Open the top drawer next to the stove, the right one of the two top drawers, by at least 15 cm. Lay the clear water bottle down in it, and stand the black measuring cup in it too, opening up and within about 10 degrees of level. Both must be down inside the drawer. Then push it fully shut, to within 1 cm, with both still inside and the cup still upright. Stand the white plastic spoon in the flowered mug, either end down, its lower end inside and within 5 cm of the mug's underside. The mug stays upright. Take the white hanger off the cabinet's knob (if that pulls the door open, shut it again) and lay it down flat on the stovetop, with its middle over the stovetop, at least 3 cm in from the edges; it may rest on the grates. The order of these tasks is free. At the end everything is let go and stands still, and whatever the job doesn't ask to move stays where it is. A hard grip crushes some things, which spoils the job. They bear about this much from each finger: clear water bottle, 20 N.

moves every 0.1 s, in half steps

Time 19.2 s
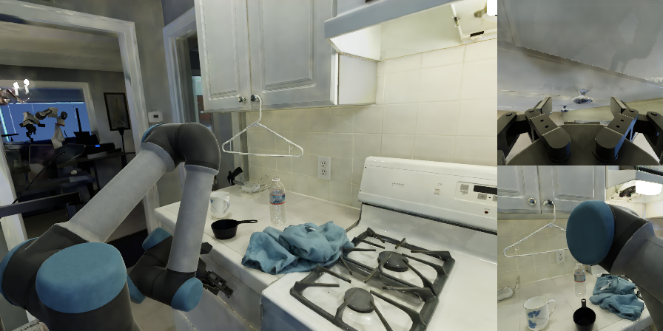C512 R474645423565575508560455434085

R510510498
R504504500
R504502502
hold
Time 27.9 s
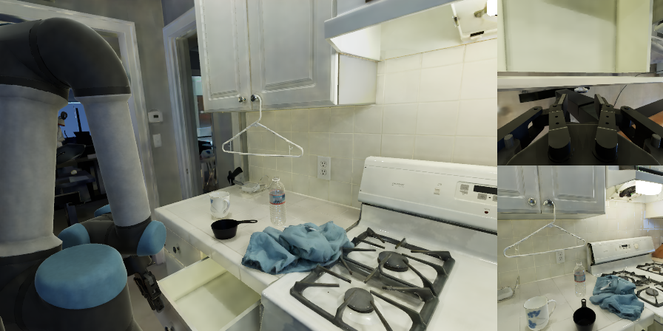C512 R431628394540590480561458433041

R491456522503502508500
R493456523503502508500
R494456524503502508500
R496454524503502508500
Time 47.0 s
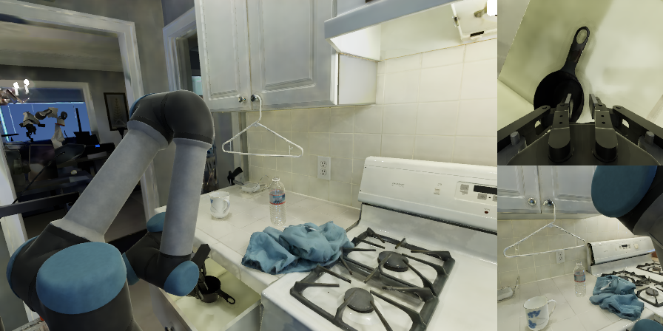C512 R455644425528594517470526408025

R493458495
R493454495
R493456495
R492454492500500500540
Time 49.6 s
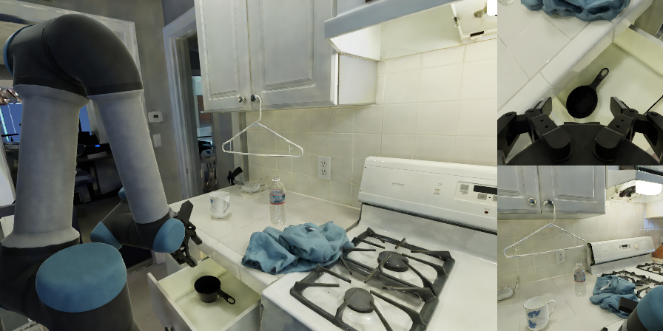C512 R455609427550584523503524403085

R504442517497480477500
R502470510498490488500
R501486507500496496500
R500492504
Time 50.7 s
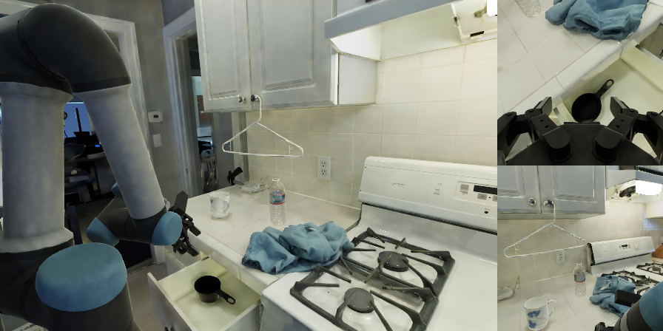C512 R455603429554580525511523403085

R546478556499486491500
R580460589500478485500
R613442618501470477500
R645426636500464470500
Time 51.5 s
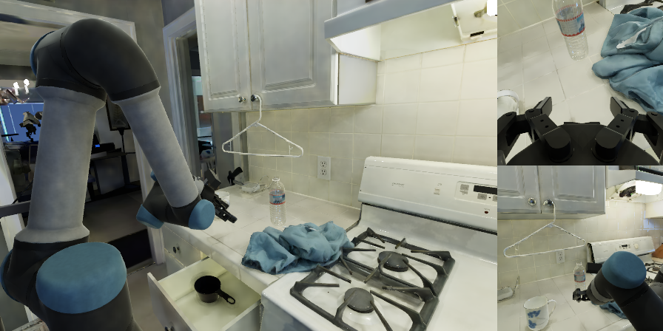C512 R483588455563567539539517409085

R660420579492474458500
R661418571490476457500
R649424560489478459500
R619440543492484466500
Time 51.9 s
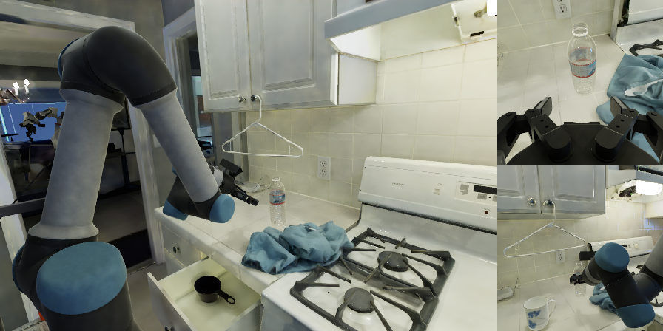C512 R502578464569558544550506414085

R581460525494490478500
R548478514496494488500
R526490504497496492500
R514498502
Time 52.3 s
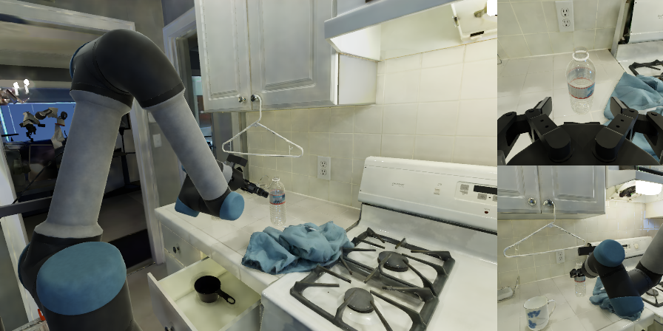C512 R509574467571553546553501416085

R509502499
R505504498
R503504499
hold
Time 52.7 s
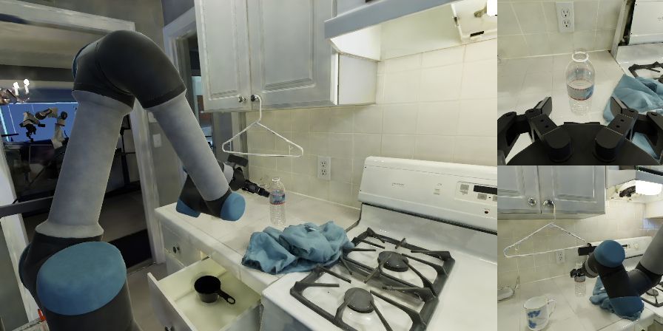C512 R510574467572553546554500416085

hold
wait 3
R520512515
R563544546501494503500
R606576572502490501500
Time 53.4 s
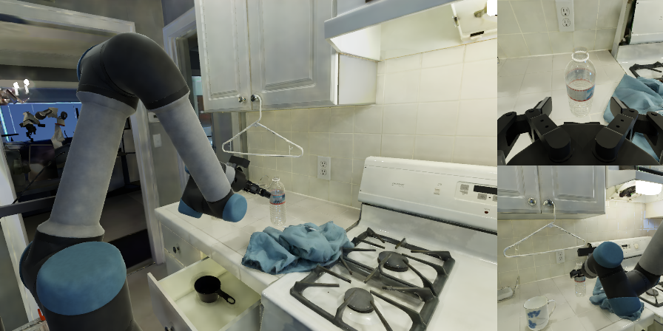C512 R511575468571553546554500416085

R617588577502488501500
R596572561500490500500
R564550539500492500500
R536528522
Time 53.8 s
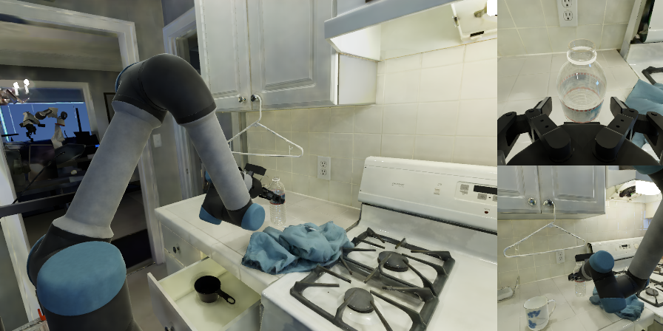C512 R523585476569553549558500418085

R518514510
R508506506
R504502502
hold
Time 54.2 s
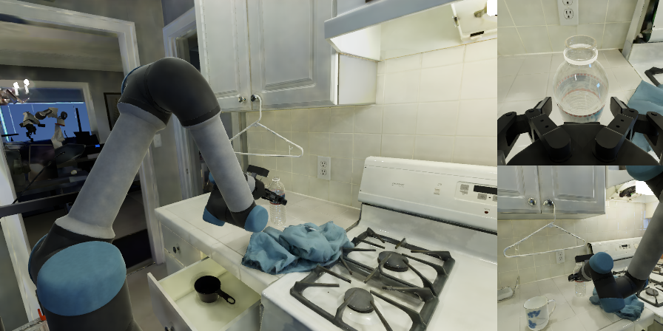C512 R526586477568553550559500419085

hold
hold
hold
R500498500500500500476
R500498500500500500476
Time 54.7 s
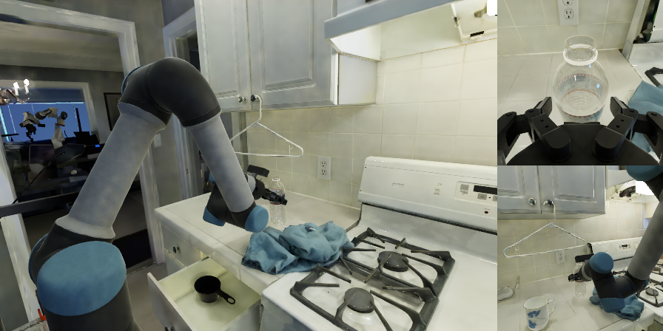C512 R526586477568553550559500419085

R500498500500500500476
hold
R500498500500500500487
hold
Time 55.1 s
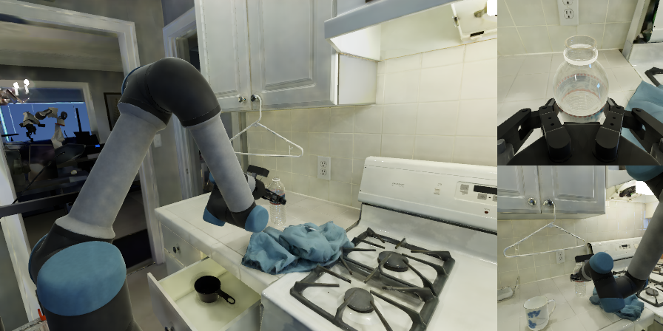C512 R526586477568553550559500419061

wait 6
R496490498
R495478496
R493470495
R490462492
R489460491
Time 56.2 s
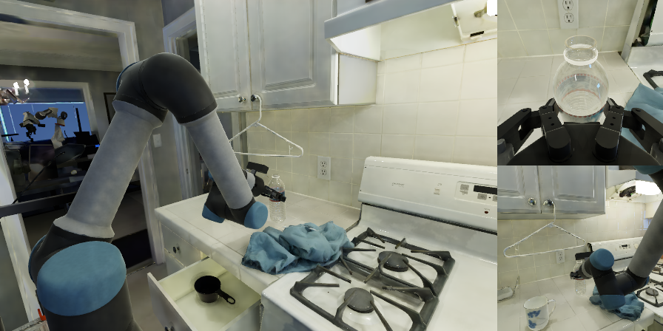C512 R525583477568553550559500419060

R488458488
R486456488
R484456487
R484460487
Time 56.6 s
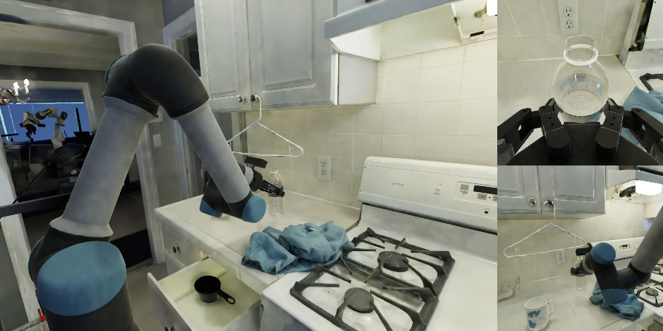C512 R524577476569553550559500419060

R482462486
R482462486
R480464485
R485474489
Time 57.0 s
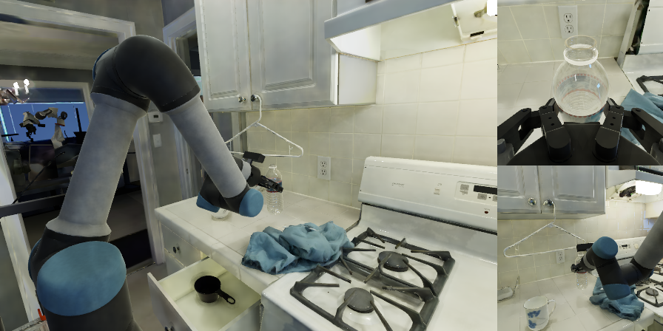C512 R522572474569553550559500419060

R488482493
R491492496
R492498499
R494500500
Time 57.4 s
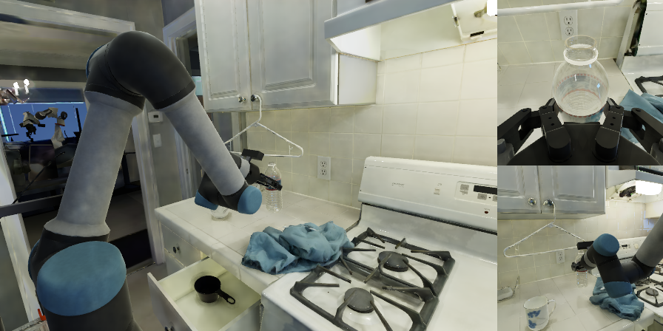C512 R522570473569553550559500419060

R496502500
R496502500
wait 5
R496498498498500499500
R482496490491496501500
R459492479480490500500
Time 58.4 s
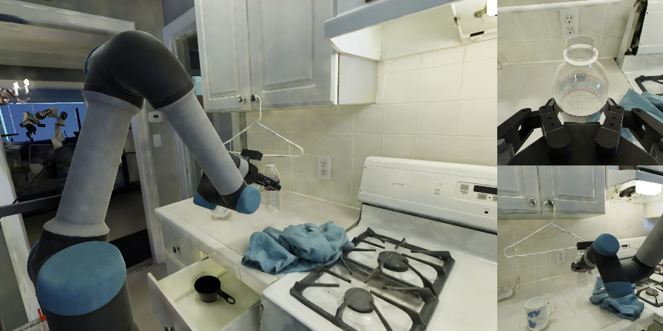C512 R520571473568554550559499419060

R430488465468482504500
R399488445455474505500
R372490423444468505500
R347496400435460505500
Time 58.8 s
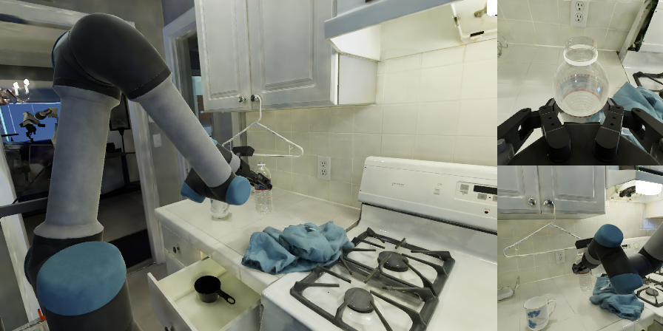C512 R510569467563563546566487426060

R328504377430454508500
R314514358425448508500
R309526340424446510500
R311536330426444511500
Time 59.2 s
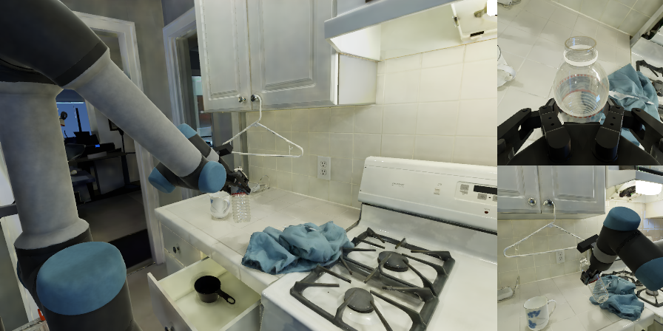C512 R488570451552577536580471448060

R318544327431444510500
R334550331437448511500
R356550345444452509500
R381546368453460509500
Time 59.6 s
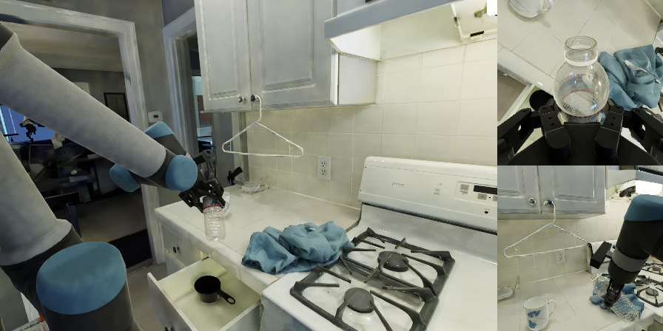C512 R468575431542588524590464475060

R413536401466470508500
R444524436478480506500
R468516463488488504500
R484508480493494501500
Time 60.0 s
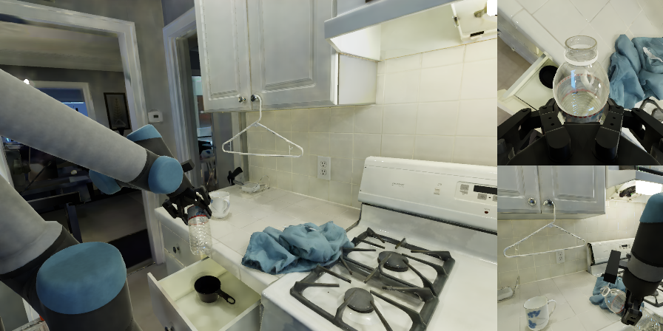C512 R460579422538591518593464488060

R493504491
R497502497
hold
hold
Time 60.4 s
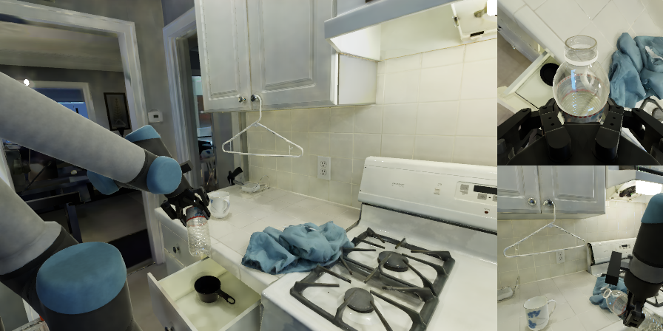C512 R459579421537591517593464490060

hold
R502508501496498500500
R507528499487492499500
R510560496474484500500
R516596492457472499500
R520630482441462501500
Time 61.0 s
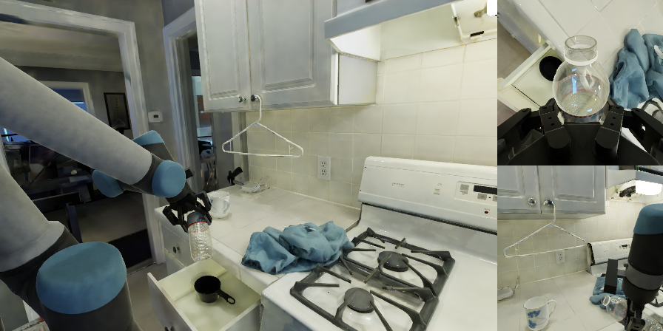C512 R460585420537593510593463499060

R520660472427450504500
R517682459417442507500
R511692446412438509500
R505692435411436511500
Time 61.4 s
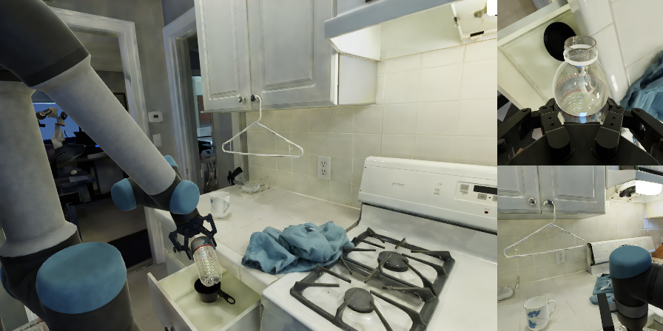C512 R462606416535593487590471531060

R500684426414436514500
R497664425420442515500
R496636431434450514500
R496600446450462512500
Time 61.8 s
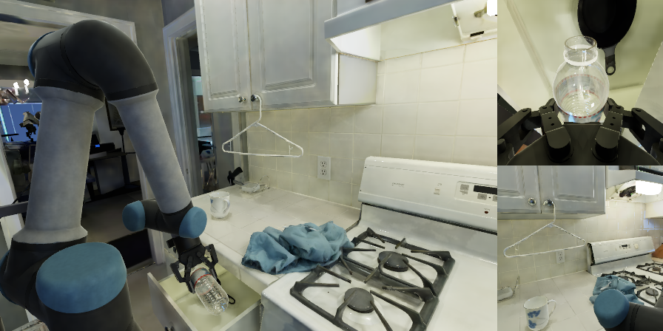C512 R461626407536587465580491559060

R497566464468476508500
R500538480481486505500
R501520492490492502500
R501510498
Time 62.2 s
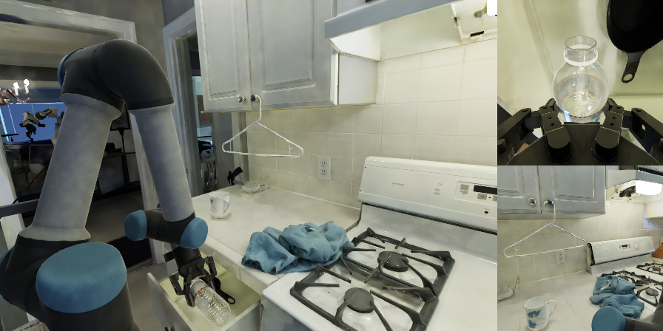C512 R461632403536583458575500566060

R501504503
R503502503
R502502505
R503500503
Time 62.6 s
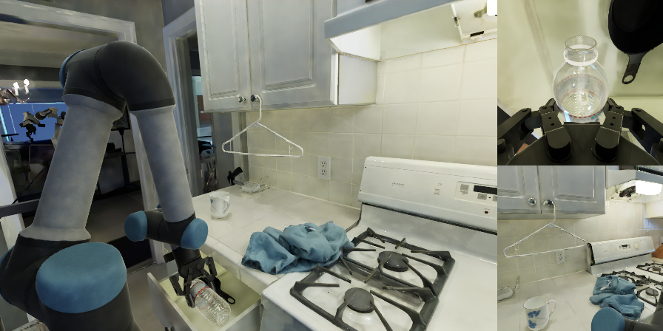C512 R461633403536583458575501567060

hold
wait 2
R504520502
R511564505
R516608502
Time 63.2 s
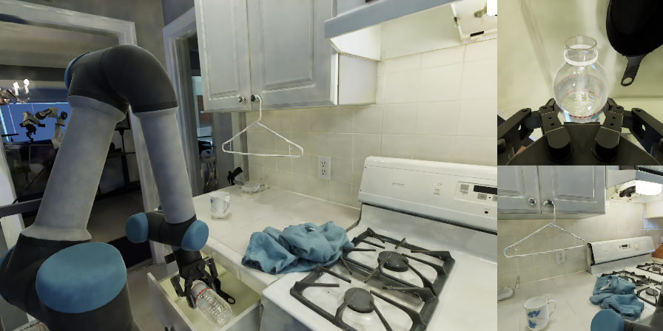C512 R461634404537583459575500567060

R516620498
R512598496
R507566494
R504536495
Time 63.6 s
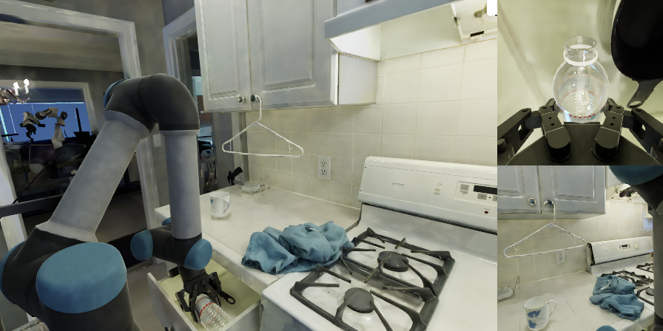C512 R463647404537583459575500567060

R502518496
R502508496
R501504498
hold
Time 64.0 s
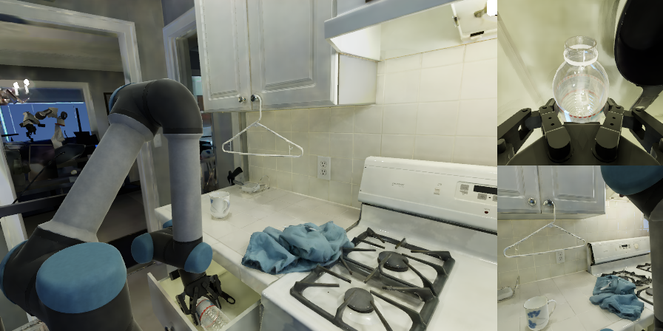C512 R463649404537583459575500567060

hold
R500498500500500500509
R500498500500500500509
R500498500500500500509
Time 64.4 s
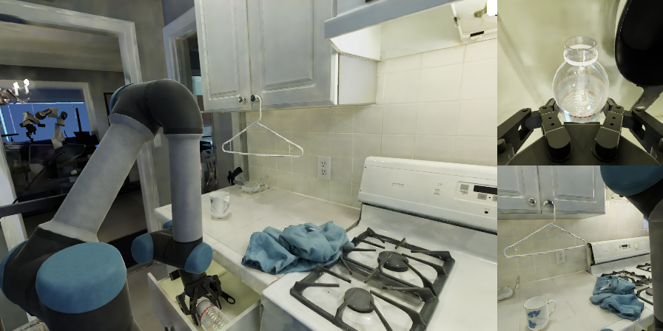C512 R463649404537583458575500567064

R500498500500500500509
hold
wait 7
R498488499
R498476499
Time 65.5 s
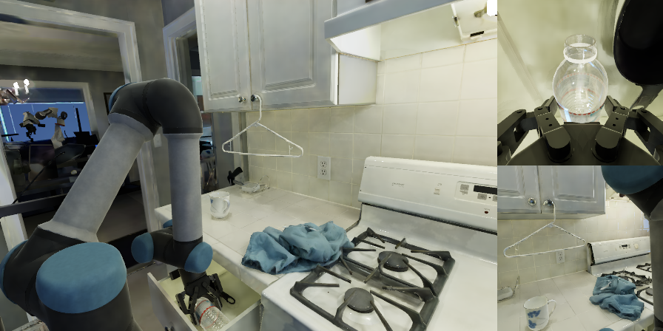C512 R463649404537583459575500567069

R498474499
R497466501
R497462501
R497458503
